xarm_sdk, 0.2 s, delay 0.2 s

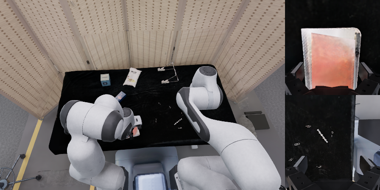R 330 -245 316, -2 0 -100, -100 -2 2, 85. L 302 130 10, -1 0 -100, -98 -21 1, 85. Camera -84 25 1148, 53 1 -85, -2 -100 -2
right.set_servo_cartesian([329.5, -244.6, 315.9, 178.7, -0.2, -88.7])
right.set_gripper_position(850)
left.set_servo_cartesian([301.7, 130.2, 10.4, 179.2, 0.1, -77.9])
left.set_gripper_position(850)

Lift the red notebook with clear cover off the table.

left.set_servo_cartesian([300.2, 131.4, 4.6, 179.8, -0.1, -77.8])
left.set_gripper_position(830)
